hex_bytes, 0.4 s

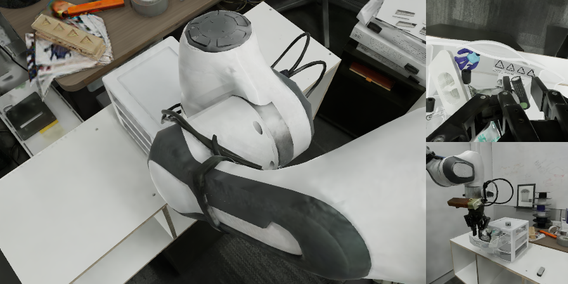R -3 628 268, -2 100 -2, -63 -3 -78, 30. Camera 786, 0 89 46, 100 0 0

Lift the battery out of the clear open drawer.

7FD7F58F07EA7FF7FDA8A
